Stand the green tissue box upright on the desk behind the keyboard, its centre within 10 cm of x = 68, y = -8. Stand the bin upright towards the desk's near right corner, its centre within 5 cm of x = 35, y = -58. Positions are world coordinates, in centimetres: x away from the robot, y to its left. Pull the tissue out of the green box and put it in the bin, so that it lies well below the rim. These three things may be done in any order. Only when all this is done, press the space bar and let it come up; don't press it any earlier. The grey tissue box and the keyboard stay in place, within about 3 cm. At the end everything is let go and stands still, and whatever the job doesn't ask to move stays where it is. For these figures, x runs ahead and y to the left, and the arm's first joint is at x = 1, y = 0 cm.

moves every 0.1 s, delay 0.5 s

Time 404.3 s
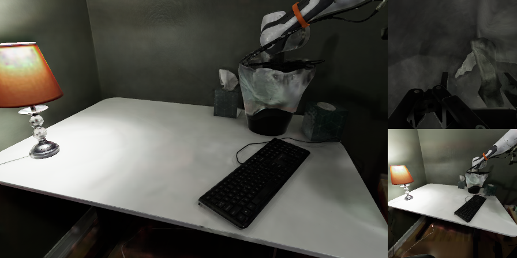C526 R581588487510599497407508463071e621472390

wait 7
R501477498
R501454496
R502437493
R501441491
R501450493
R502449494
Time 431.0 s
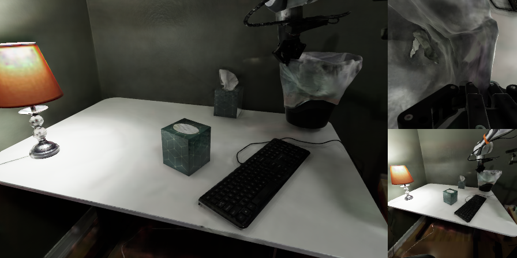C526 R593551481520598505406520472007e602452364

R500508501
R500508501
R499505501501500500540
R500502501501500500540
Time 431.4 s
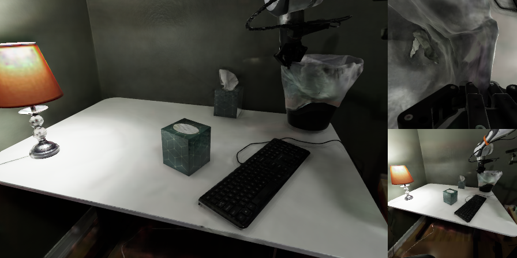C526 R594554481520598505406520472007e602453365

R500500501501500500540
R500501499500500500533
R500502499500500500524
R500502499500500500515
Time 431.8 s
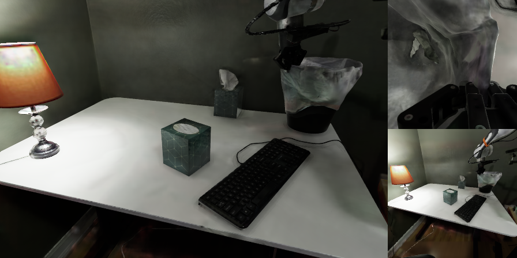C526 R594557481520598505406520472008e601453365

R500502499500500500506
hold
hold
hold
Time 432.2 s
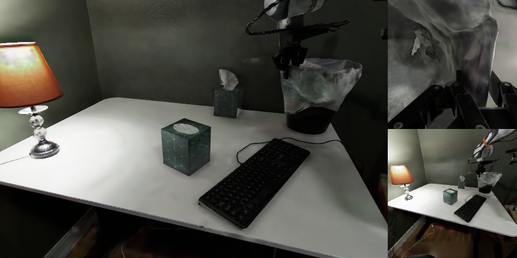C526 R594556481520598506406521472040e601453365

hold
hold
hold
hold
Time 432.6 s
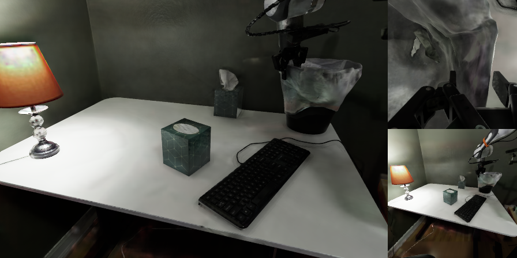C526 R594557481520598506406521472051e602453365

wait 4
R495477499
R491454498
R487446489
R487458482498499499500
R487486475498498499500
R487499470498497500500
R490506466498497500500
R490505468499497500500
R488507469499496500500
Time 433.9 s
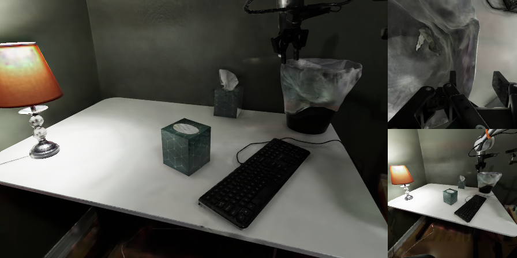C526 R590540478519598506406520471051e604449360

R488510470498496501500
R490514471498496501494
R490515473498496500494
R489517473499496500492
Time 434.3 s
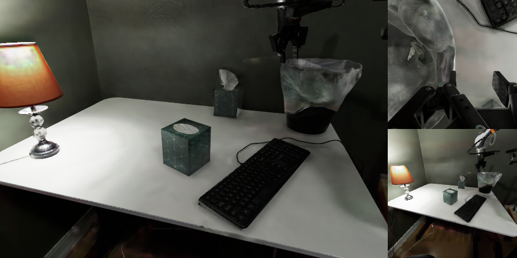C526 R585539466519598504408519467051e608444353

R489519473498497500500
R491519474498497501492
R491519475498496501500
R489518474499496501493
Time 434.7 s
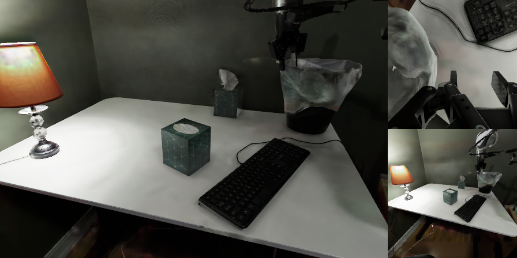C526 R580543453518598502410517461047e612440347

R490519474498496500500
R490519474498496500493
R490519475498496501500
R490518474498496501493
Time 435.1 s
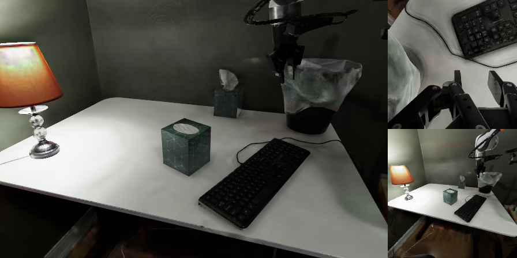C526 R576551442518598499412516456038e614439344

R490518474498496501500
R489518474498497501492
R489519474498497501500
R489519474498496501492
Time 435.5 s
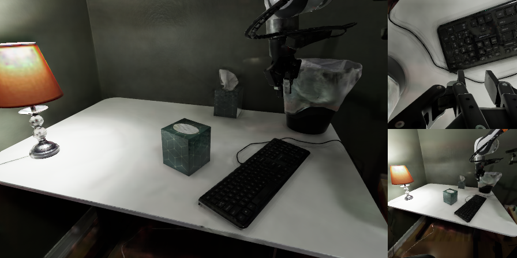C526 R571560431518598497415514450030e615438342

R489519474498496501500
R489519474498496501493
R489519475498496501500
R488520475498497501493
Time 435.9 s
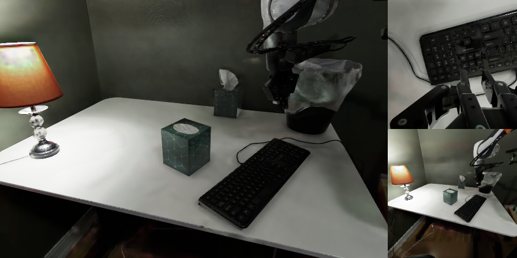C526 R567568420517598495418511444022e615438341

R488520475498497501500
R489520475498496500493
R489520475498496500500
R488520475497496501492
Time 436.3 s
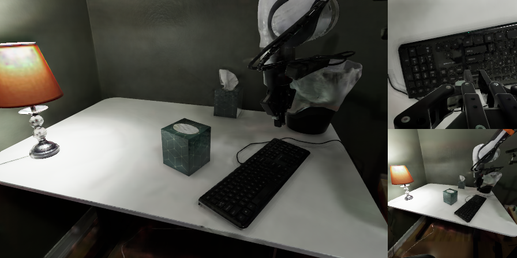C526 R563575408516598493421509439014e613438340

R488520475497496501500
R489520475498496501500
R488520474498496501500
R489519476498497501500
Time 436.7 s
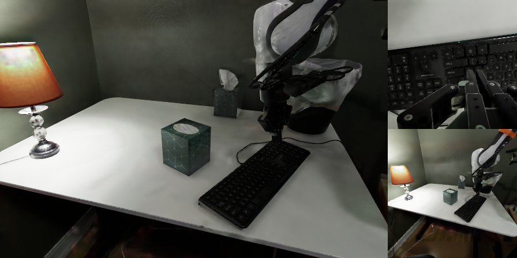C526 R559583397516598492425507435006e609439340

R491516481498498501500
R492512486498498501500
R496507492
R496505494499499500500
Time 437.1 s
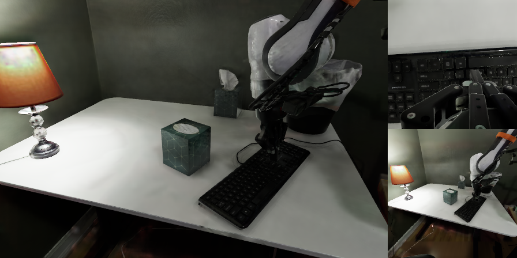C526 R554591386516598489429504430000e604441340

R496506494
R495507491499498500500
R495507493
R496505495
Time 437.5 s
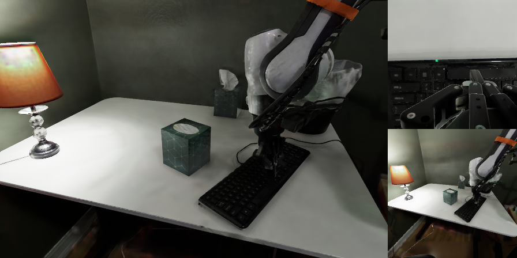C526 R551597378516598487431502428000e599442340

R497504496
R497505494499499500500
R497505494
R497504497
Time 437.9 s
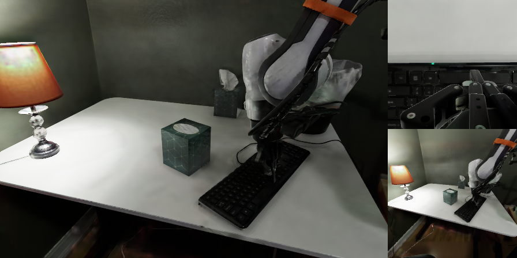C526 R550599375516598487433501426000e597443340

R498502500
R498500501
hold
hold
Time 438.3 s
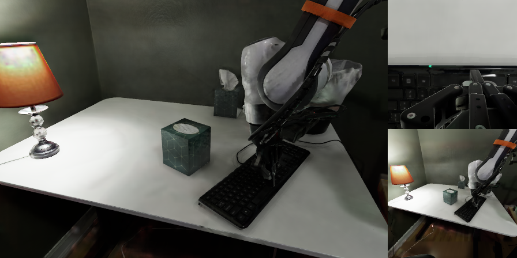C526 R550601373516598486433501426000e596444340

hold
hold
hold
hold
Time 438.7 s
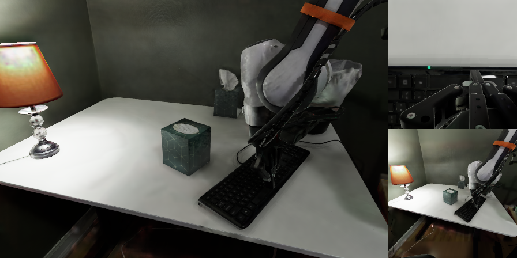C526 R549601372516598486433501425000e595444340

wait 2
R500503501
R499506502
R499506502
R499506503
R499506502
R499506503
R498506502
R499505502
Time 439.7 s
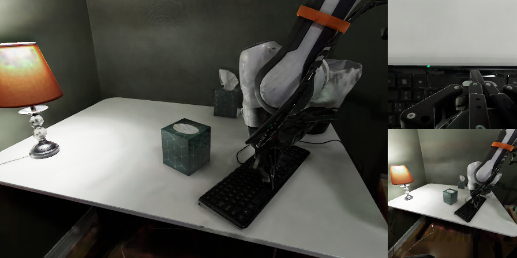C526 R549603373517598486433500425000e594445341

R499505502
R499507502
R499507501
R500505500
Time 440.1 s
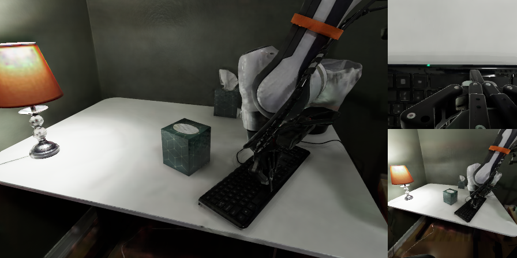C526 R549605374517598486433500425000e592446342

R500502500
R500502500
R500500500
hold
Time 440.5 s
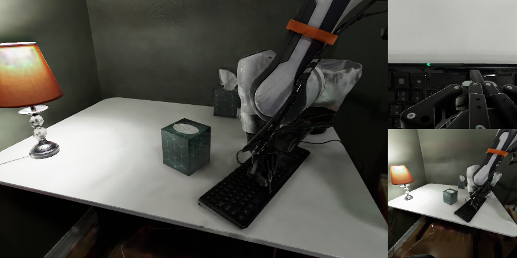C526 R548608374517598486433500425000e590447343

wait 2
R500485500
R500470500
R502451500500500500540
R503445499500500499540
R503445499500500499540
R502446499501500499540
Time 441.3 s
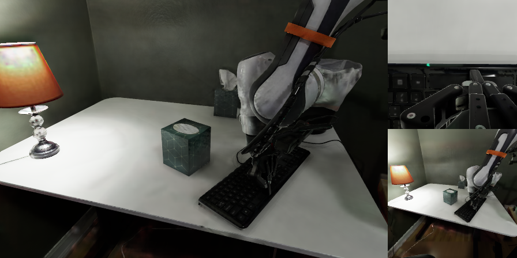C526 R548608374516598486433500425000e591447342

R502468500501500499540
R502491500500500499540
R501507501500500500540
R499504502501500500540
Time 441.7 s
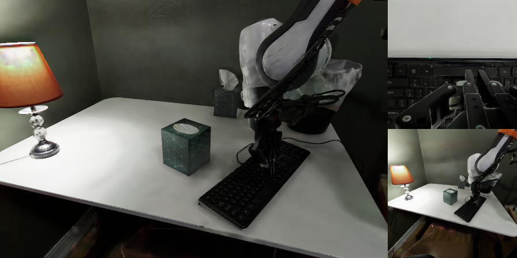C526 R548589374516598485434500425016e604440337

R500497500501500500531
R501498499500500500522
R501500500500500500513
R501501500500501500505
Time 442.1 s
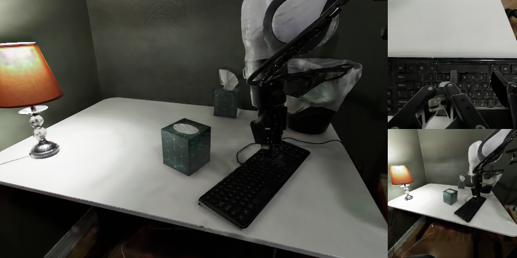C526 R548578374517597485434500425052e614437333

hold
hold
hold
hold
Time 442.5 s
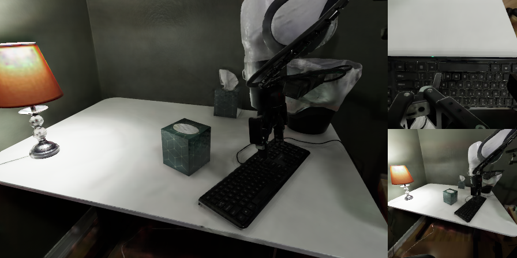C526 R548578374517598486434500425086e613437333

hold
R500514500500500500472
R500528500500500501472
R499538501500499501460
R498536501500499501460
R498531500500500500460
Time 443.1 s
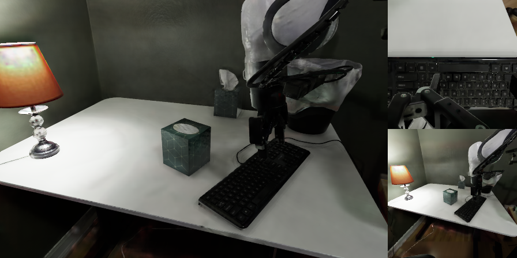C526 R548578374517598486433501426088e612437334

R499528500500500501460
R499520501500500501460
R498515501500500501463
R499513500500499500472
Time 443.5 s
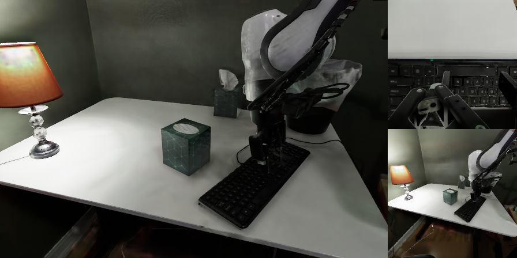C526 R549589374516598486433500425061e605439337

R498515500500499500482
R499514500499500500491
R498508500
R499505500
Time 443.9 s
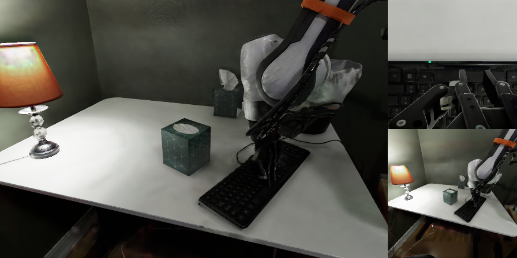C526 R549600374515598486433500426023e597444340

R498505500
R499507500
R499507501
R499506500
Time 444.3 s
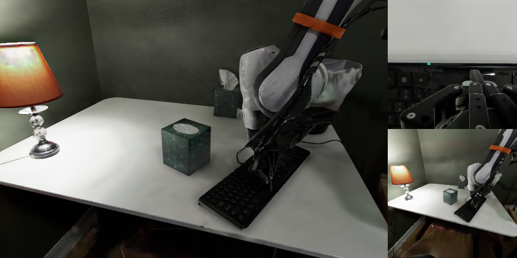C526 R549605374516598486433500425000e593446342

R498506500
R499504500
R500500500
hold
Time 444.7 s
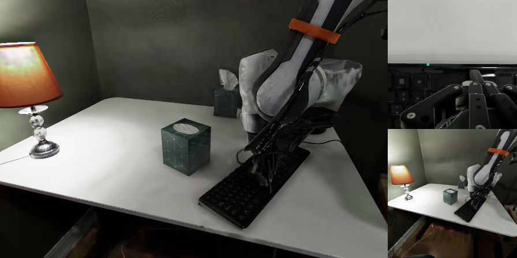C526 R549607374516598486433500425000e591447343

hold
hold
R500485500
R500470500
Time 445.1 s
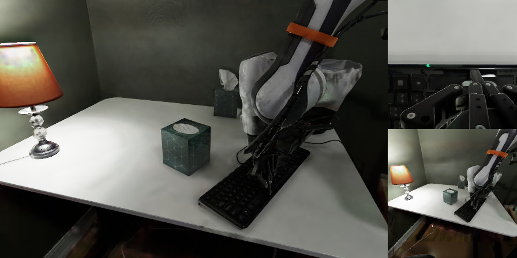C526 R549608374515598486433500425000e591447343

R501451499500500500540
R503445499500500499540
R503445499500500499540
R502446500500500499540
R501469500501500499540
R502491500501500499540
R501507500500500499540
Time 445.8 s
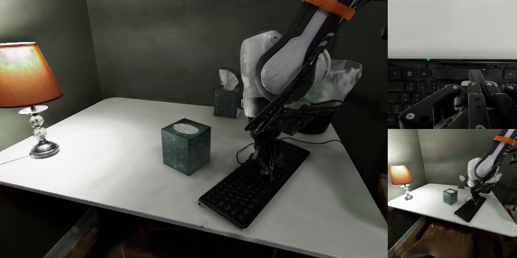C526 R548595374515598486434499425007e601442339

R500503500500500500540
R499498500500500500531
R500498499500500500522
R500500500500500500513
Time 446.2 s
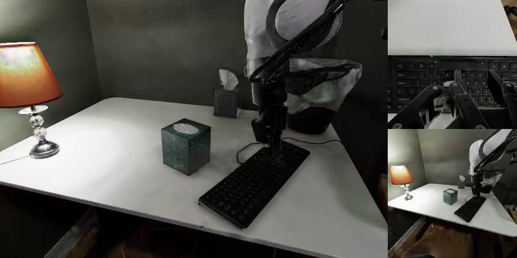C526 R548577374515598486434499425043e615436333

R500500500500500500505
hold
hold
hold
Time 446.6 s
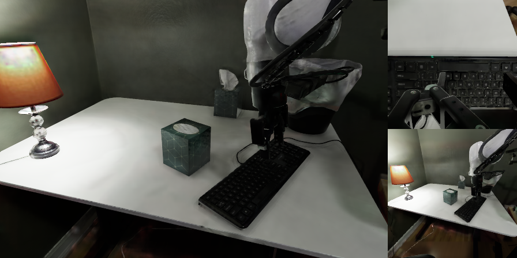C526 R548578374515598486434500425079e614437333

hold
hold
hold
hold
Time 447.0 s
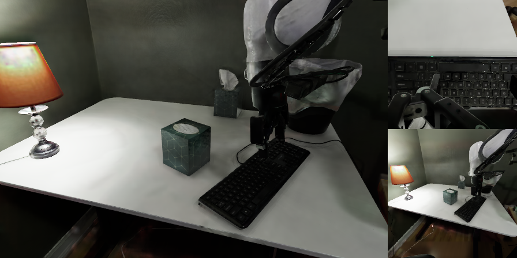C526 R548578374515598486434500425088e614437333

hold
hold
hold
hold
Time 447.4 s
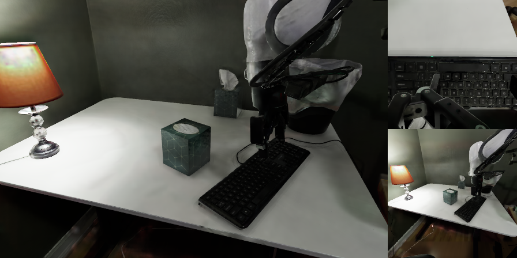C526 R548578374515598486434500425088e614437333

hold
hold
hold
hold
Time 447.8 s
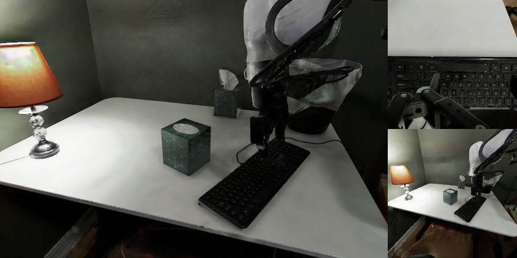C526 R548578374515598486434500425088e614437333

done
